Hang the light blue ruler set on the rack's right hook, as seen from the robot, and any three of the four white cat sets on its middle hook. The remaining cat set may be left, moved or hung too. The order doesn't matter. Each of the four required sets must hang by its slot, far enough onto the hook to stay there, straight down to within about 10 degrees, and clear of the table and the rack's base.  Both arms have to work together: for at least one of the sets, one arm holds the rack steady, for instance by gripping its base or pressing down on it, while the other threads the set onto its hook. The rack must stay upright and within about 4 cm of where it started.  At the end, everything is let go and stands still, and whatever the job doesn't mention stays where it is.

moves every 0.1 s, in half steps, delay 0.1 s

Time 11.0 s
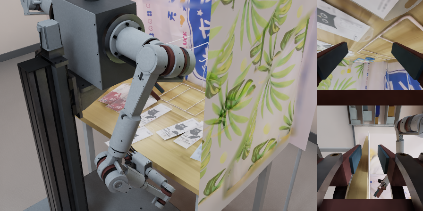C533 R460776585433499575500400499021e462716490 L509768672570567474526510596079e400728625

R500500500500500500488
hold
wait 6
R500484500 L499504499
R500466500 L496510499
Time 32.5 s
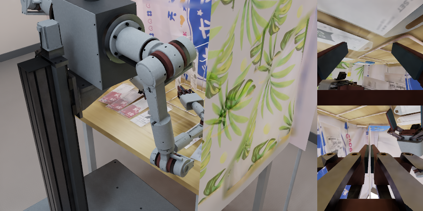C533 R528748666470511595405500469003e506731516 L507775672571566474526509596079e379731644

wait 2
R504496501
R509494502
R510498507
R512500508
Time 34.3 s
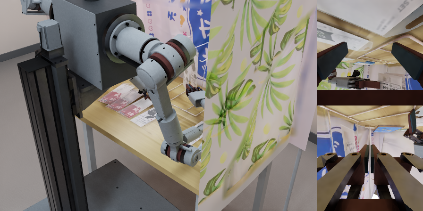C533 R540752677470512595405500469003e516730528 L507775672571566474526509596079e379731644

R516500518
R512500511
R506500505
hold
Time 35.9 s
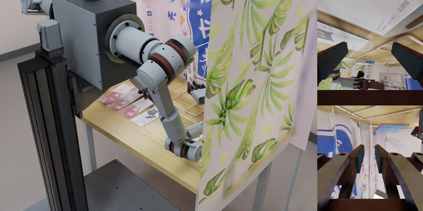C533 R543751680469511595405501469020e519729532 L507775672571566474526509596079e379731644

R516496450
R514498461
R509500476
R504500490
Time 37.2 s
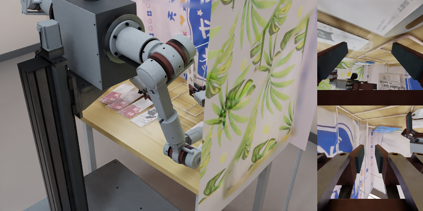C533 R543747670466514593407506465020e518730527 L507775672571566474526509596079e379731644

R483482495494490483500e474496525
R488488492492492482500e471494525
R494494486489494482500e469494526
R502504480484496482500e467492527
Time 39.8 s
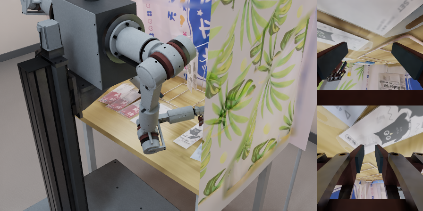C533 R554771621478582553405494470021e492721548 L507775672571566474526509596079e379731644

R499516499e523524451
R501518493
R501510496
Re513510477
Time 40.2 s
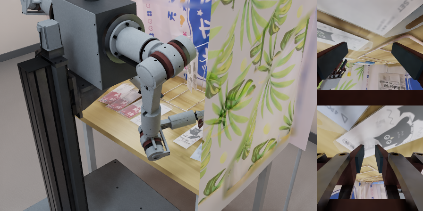C533 R553773621478582553405494470021e494724542 L507775672571566474526509596079e379731644

Re513510477
R501504496
hold
hold
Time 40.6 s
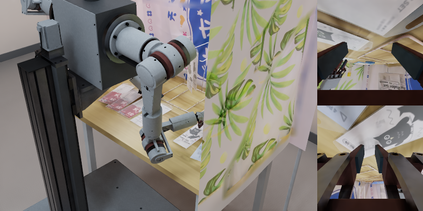C533 R553774622478582553405494469021e495725539 L507775672571566474526509596079e379731644

R489500498
R480502495
R461502492500504500500e481510453
R446502488e470512438
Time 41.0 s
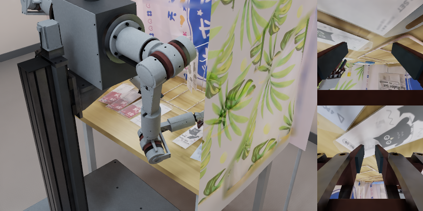C533 R551773621479582554405494471021e493725538 L507775672571566474526509596079e379731644

R440506483499502501500
R440502489499504501500
R436504487499506501500e460502442
R437502489e470504429
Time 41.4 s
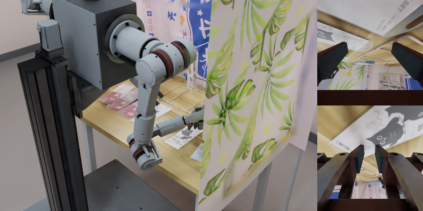C533 R539773619480581555404494474021e484725529 L507775672571566474526509596079e379731644

R438506482500502500500
R440504486500504500500
R436504487499506501500e467494441
R436502487e478496432
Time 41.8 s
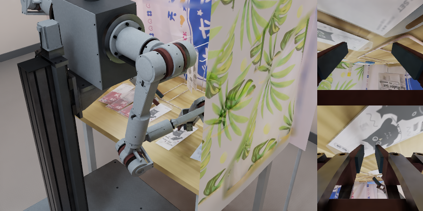C533 R527774617483581556403495478021e475724518 L507775672571566474526509596079e379731644

R437506483499502499500
R439502487499504501500
R433502485499504504500e473486443
R436502487500504503500e483488436
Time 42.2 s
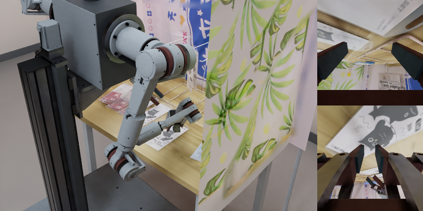C533 R515774615485581556402494481021e467721508 L507775672571566474526509596079e379731644

R436504485500502500500
R436504487500504500500
R436502487e475480450
R433504485497504503500e483482447
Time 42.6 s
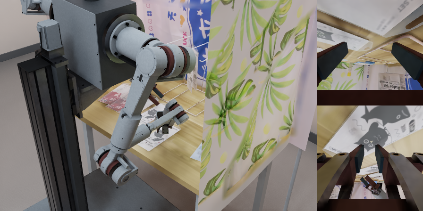C533 R503774613487581557401495485021e460717498 L507775672571566474526509596079e379731644

R436504485499504501500
R433500488
R433502485500504503500
R434502486499506501500e477472457
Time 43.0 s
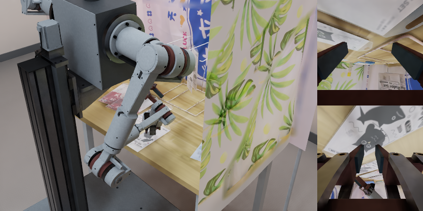C533 R491774610489581557401495488021e454711490 L507775672571566474526509596079e379731644

R433502485e485476457
R436502487500502503500
R453502489
R467502492
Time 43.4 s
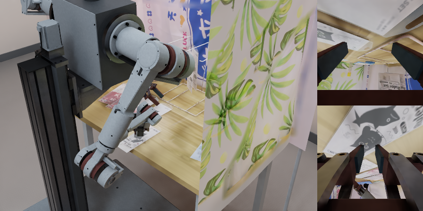C533 R479774609491581558401495491021e449705483 L507775672571566474526509596079e379731644

R480502495e505500486
R489502498e509504490
R494502497
R494500497
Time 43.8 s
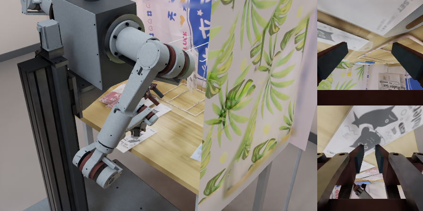C533 R476774608490581558401494491021e448704481 L507775672571566474526509596079e379731644

R494500497
R494502497
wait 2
R485502489500502500500
R475502480
R471502476
R474502479499502501500
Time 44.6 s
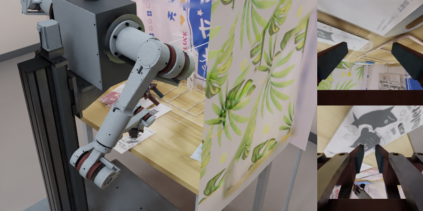C533 R474774606491581558400495492021e447702479 L507775672571566474526509596079e379731644

R482502487
R490502493e508500488
R496502496e511506491
R497502497
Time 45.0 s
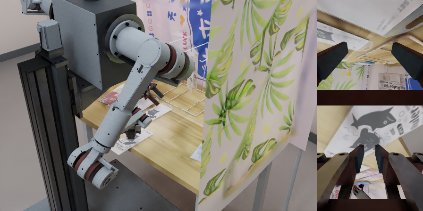C533 R471774604492581558400495493021e446700476 L507775672571566474526509596079e379731644

hold
R496502499
R496502499
R497500497
R497490497500500500522
R497478497500500500522
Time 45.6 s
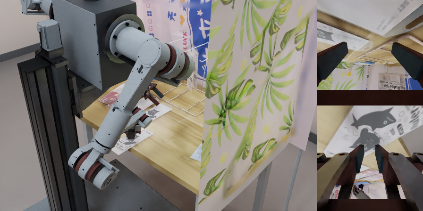C533 R471774604491581557400495493025e447701476 L507775672571566474526509596079e379731644

R520474483500484503515
R547476467500466503500
R569486454504464501500
R567492447506468505500
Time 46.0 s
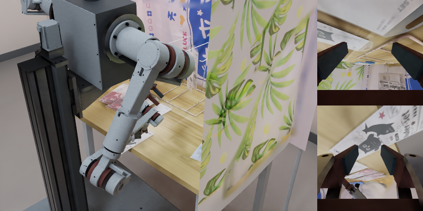C533 R476770598480581555403492477043e456706472 L507775672571566474526509596079e379731644

R530494443508498518500
R496494445510526531500
R465496438509536538500
R457498437509542541500e431386421
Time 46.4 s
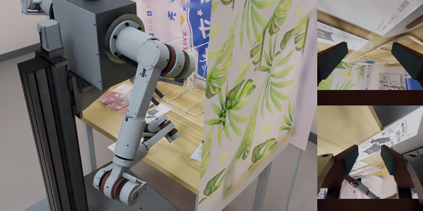C533 R481767587470572563405478480043e465704460 L507775672571566474526509596079e379731644

R453498436510544542500e432380432
R453496438510546542500
R452496437508544542500
R453496438509542543500
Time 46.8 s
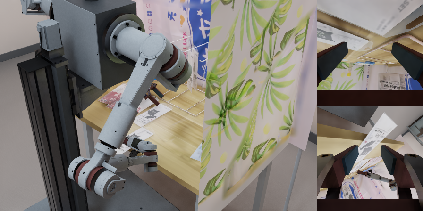C533 R473765576475557578413451508043e453682446 L507775672571566474526509596079e379731644

R461498451509534543500
R468502460508526545500
R482504475506514546500
R491508486508504548500
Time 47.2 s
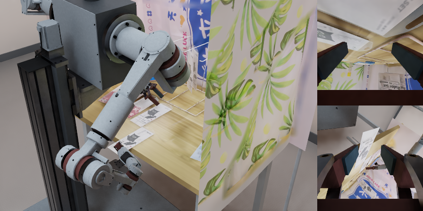C533 R466764567476543587438424521043e450672443 L507775672571566474526509596079e379731644

R504512501509492546500e562580500
R512514511509482546500e584602509
R522516520511474545500
R528520526512468546500
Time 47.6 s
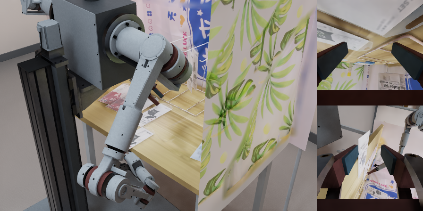C533 R467766567457525587469406512043e463688444 L507775672571566474526509596079e379731644

R528518526510470539500
R527516524509476532500
R516510515507484522500
R513506512505492513500
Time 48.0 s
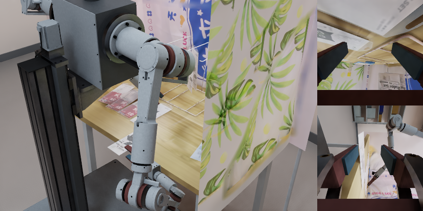C533 R471769572436504577495400501043e484710455 L507775672571566474526509596079e379731644

R504502504502496507500
hold
hold
hold
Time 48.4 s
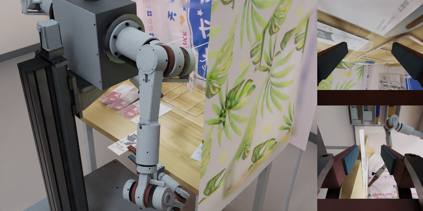C533 R473770572434500575499400500043e488714458 L507775672571566474526509596079e379731644

R496510502
R492518506
R482520516
R477522525
R476514527
